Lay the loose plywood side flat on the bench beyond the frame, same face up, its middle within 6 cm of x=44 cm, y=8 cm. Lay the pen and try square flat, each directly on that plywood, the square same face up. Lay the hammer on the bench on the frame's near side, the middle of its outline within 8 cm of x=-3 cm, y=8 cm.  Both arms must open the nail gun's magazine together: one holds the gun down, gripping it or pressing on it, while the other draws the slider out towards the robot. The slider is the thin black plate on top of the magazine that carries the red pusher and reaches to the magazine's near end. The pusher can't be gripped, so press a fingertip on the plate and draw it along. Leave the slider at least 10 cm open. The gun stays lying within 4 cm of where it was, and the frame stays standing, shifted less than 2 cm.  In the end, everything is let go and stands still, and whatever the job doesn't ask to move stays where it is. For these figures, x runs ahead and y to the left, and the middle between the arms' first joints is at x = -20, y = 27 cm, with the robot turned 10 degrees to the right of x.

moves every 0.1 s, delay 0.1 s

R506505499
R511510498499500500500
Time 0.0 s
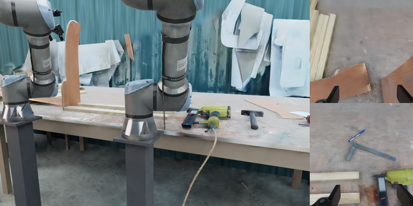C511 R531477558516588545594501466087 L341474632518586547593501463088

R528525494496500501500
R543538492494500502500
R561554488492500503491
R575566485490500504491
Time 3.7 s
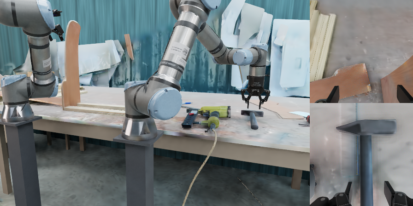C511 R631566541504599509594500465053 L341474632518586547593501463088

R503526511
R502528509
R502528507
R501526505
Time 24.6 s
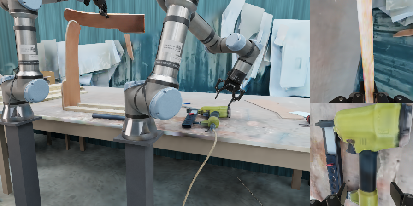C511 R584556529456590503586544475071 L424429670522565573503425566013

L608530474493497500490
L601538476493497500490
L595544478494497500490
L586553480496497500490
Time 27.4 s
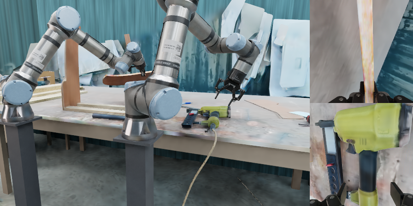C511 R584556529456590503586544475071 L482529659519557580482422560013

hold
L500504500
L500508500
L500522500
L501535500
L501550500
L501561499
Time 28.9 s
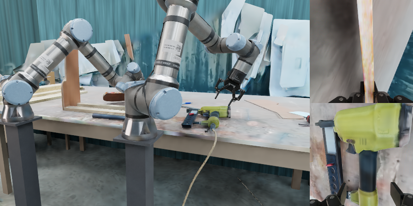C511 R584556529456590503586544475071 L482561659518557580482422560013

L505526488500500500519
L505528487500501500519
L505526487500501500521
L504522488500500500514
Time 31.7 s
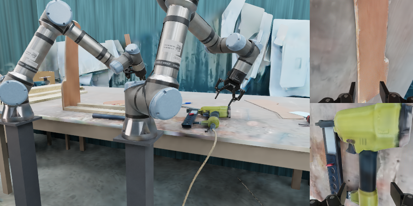C511 R584556529456590503586544475071 L485546628522575562488439578041

L501498499
hold
hold
hold
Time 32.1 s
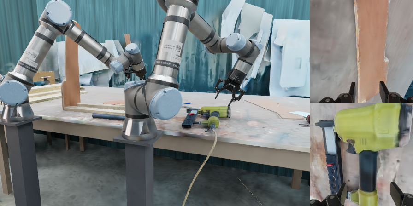C511 R584556529456590503586544475071 L486546627523575562488439578041

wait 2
R498504500 L503500496500503500500
R496508501 L506499491500506501500
R491518502 L514496479500515502492
R487527503 L520493468500524504492
R483533503 L529490453500534505484
R482536502 L536487442500542507484
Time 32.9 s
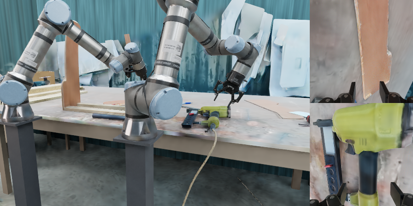C511 R582559530456590503587544475071 L489545623528575559497439579038

R481537502 L541486434500548508481
R482536502 L544486428500552508484
R483534502 L546488425500554508481
R484531502 L547489422501555508483
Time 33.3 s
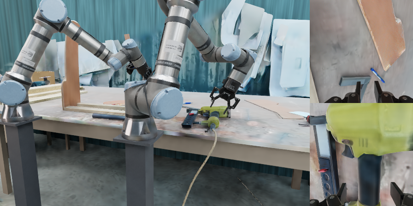C511 R578569530456590503587544475071 L500541606545578543536440572018

R488524501 L549492420501555508482
R491517501 L549496418501554508485
R494511500 L550502416500553507490
R497506500 L550508415500552508493
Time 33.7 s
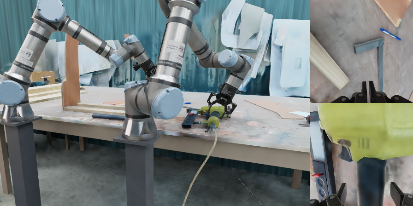C511 R575574530456590503587544475071 L510539589554581523564443551005

R498504500500500500460 L551514413500551507500
R499502500500500500460 L551519411500550507500
R499501501500500500460 L552524409500549507500
L552528408500548507500
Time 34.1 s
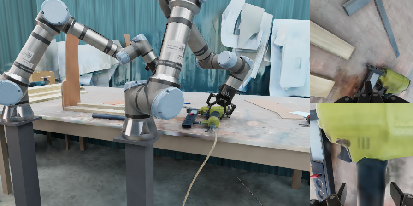C511 R575575530456590503587544475067 L523541568553585499583448519000

R500500501500500499460 L551532410500547507500
R500500500500500498460 L550536413500545507500
R500499500499500496460 L544543423500539506500
R501498500499500495460 L540548433500533505500
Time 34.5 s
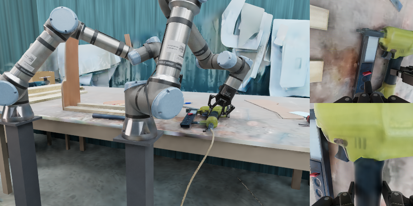C511 R575575530456590503587543475046 L535548547544587480587453485000

R501498500498500494460 L531553449500524504500
R501498500498500495490 L524557462500516503500
R501499500499500496490 L516554475500509502500
L510550485500505501500
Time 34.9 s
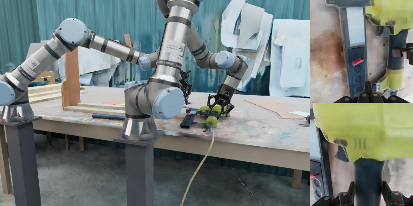C511 R574575530460591502588539474046 L543560533536589471583456465000

L505541492
R501499499 L503534496
R501499499 L501526498
R501499499 L500521499
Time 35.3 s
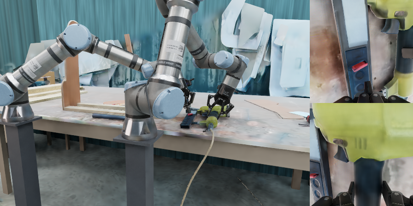C511 R574575530461592502589538474046 L546570530535589470582456463000

R501498499 L499515499
R501498499 L499511500
R501498499 L499508500
R501499499 L499506500
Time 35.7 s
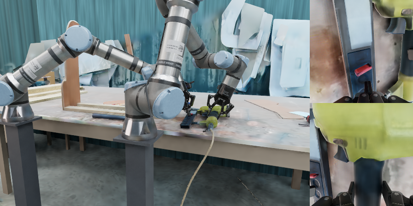C511 R574575530461592502589538474046 L546572530534589470582456463000

R501499500 L499505500
L499505500
L499503500
L500502500
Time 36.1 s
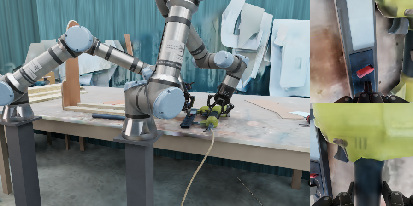C511 R574575530461592501589538474046 L545573530534589470582456463000

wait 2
L499502500
L499503500
L499504500
L499505500
L499505500
L499505500
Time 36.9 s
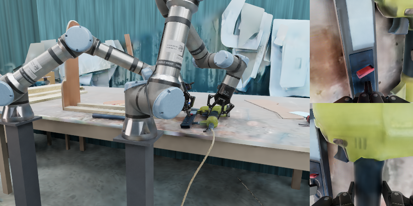C511 R575575530462592501589538474046 L546574530535589470581456463000

L499505500
L499505500
L498505500
L498505500
L498505500
L498505500
L498504500
L498504500
L497504497
L496504494
L494504486
L491505478
L489505470
L487505464
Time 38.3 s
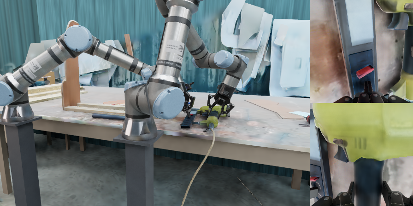C511 R575575530462592502589538474046 L545574528535589470581455463000

L486506460
L485506458
L484506457
L484506457
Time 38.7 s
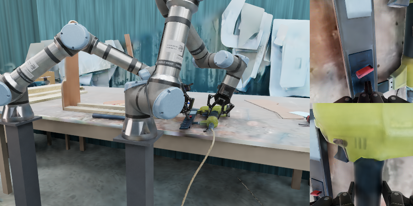C511 R575575530462592502589538474046 L542574517535589470581455463000

L484506457
L484506458
L486505462
L487505466
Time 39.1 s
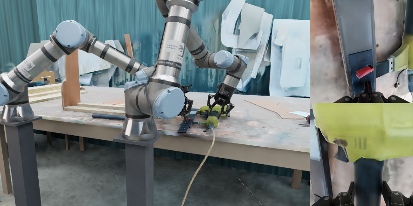C511 R575575530462592502589538474046 L539575507535589470581455463000

L490505475
L492504482
L494504489
L495504494
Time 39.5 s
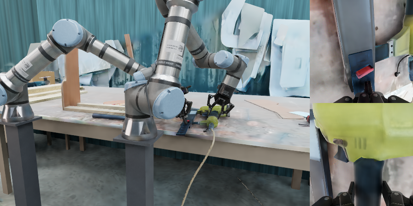C511 R575575530462592502589538474046 L537575502535589470581455463000

L496504497
L497504498
L497504499
L497504499
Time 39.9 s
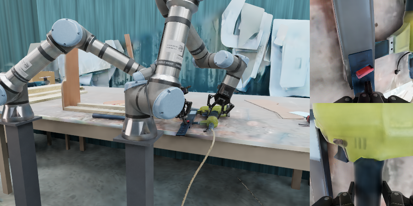C511 R575575530461592502589538474046 L537575501535589470581455463000

L497503500
L497504500
R500500500500500500526 L497501500
R500500500500500500526 L497498500
R500500500500500500526 L495488503
R500500500500500500526 L493479505
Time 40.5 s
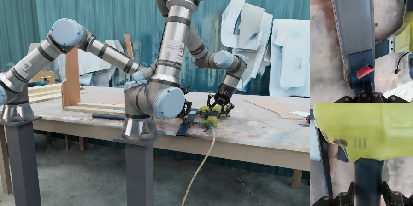C511 R575575530461592502589538474046 L537575501535589470581456463000

R502495499500500500526 L485465512
R504491498499500500512 L479452518
R509478498 L462448523500500500514
R514467498 L447448525500500500510
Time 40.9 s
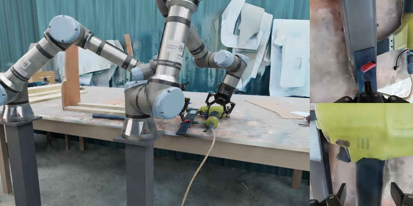C511 R575574531461592502589538474072 L533569503534589470582457463000

R515456503 L428452526500500500522
R515448508499501499500 L414457526500500500522
R505451524499504496500 L402462525500500499524
R495455539498507494500 L395465524500500499523
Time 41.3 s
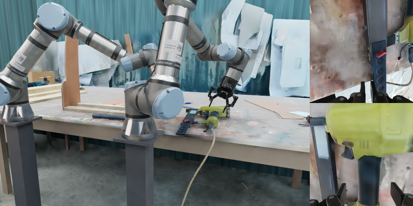C511 R578564532462592502589537474072 L518558509533589470582457462015

R478466560497511491495 L390467524500500499528
R465475576497514489495 L388469523500500499524
R455482589496516487493 L387470523500500499528
R447488597496517486490 L386470523500500499525
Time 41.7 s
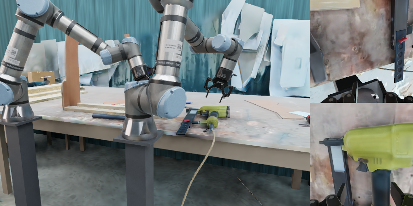C511 R575555545468595503589531466070 L492551515533589470582457462039

R443491601496518486492 L386471523500500499528
R441492604496518485495 L386471522500499500525
R440494604496519485493 L390473521500499500528
R440496604496519485500 L394474520500499500525
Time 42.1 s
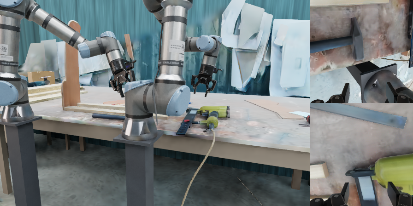C511 R562552569480598503586519452062 L464544521534589470582456462063

R442500602496518486495 L409478517500500500520
R443504599496517486495 L423481515500500500517
R447512592497514488495 L446487510500500500508
R451518585497512490500 L464491507
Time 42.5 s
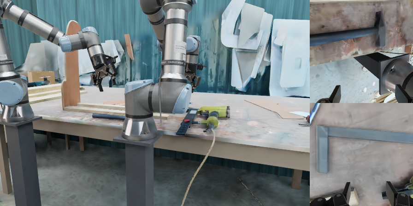C511 R548552594492600502579507439058 L441538525534589470582457463085

R457527574498508493500 L479494504
R462534566499505496500 L489496502
R470535552499503498500 L494497501
R476534541 L497497501
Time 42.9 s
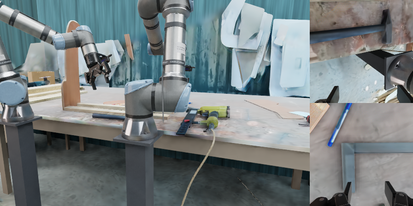C511 R537557613499600500575501433055 L435537526533589470582457463088

R484526528 L499498501
R490519518 L500498501
R495512510
R498507505
